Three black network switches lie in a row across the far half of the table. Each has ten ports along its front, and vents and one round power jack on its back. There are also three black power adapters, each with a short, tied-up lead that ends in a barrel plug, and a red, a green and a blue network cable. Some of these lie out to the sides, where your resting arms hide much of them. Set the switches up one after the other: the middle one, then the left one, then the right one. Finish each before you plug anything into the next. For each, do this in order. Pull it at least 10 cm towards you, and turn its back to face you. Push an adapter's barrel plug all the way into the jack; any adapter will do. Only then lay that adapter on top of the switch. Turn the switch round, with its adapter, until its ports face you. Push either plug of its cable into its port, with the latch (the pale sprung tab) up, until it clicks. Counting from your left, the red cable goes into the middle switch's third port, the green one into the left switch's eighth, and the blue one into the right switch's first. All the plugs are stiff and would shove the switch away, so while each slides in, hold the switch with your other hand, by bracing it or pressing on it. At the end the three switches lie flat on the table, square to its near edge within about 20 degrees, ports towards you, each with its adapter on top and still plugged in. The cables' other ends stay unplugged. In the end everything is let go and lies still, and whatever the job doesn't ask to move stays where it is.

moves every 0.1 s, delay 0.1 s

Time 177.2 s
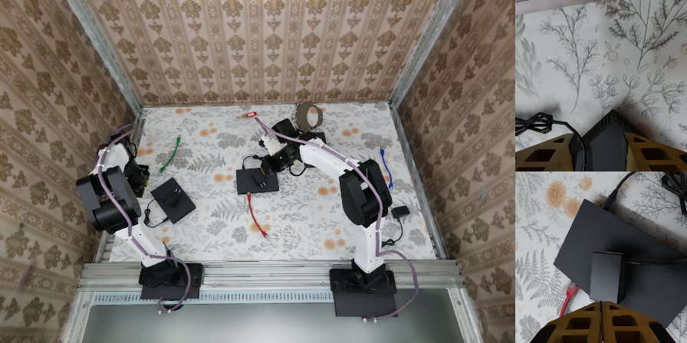C559 R500720384445583509572542555000 L390728371493600497514504599030

L501518511502499498500
L502515510502499498500
L502513509502499498500
L502513508
L502513508
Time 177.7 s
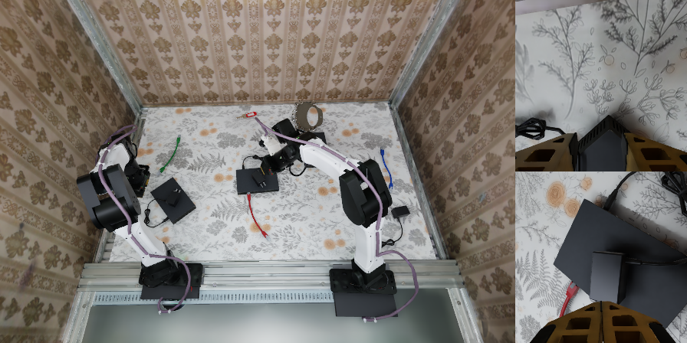C559 R500720384445583509572542555000 L389730372493600497513504599030

L503513508
L503511506
L503506504
L502503501
L502502499
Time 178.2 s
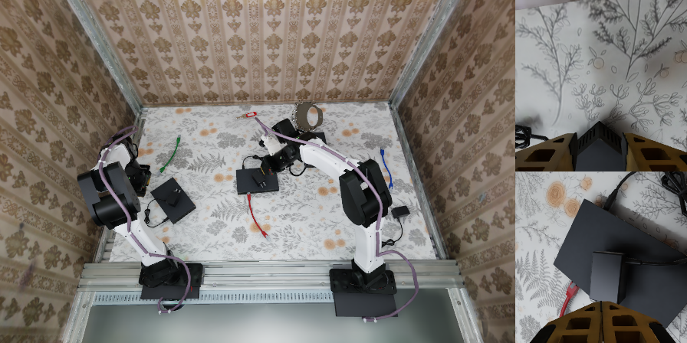C559 R500720384445583509572542555000 L389732374495600499512501599030

L501502498
L501502498
hold
hold
hold
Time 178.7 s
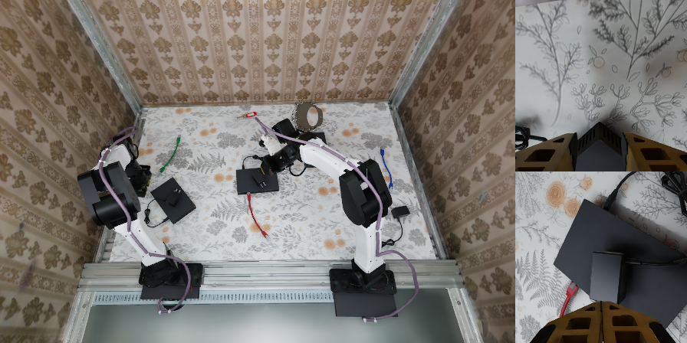C559 R500720384445583509572542555000 L390733374495600499512502599030

hold
L502508500499501500500
L504516501499502500500
L504521500
L504522502499503500500
L503508511502503500500
L502497518504504500500
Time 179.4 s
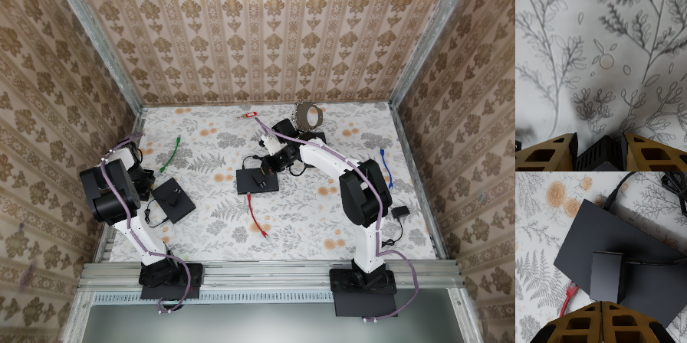C559 R500720384445583509572542555000 L391740372497600496513505599030

L508491519504507498500
L512490520504509496500
L519491521503514493500
L525493521501517491500
L533494522501521489500
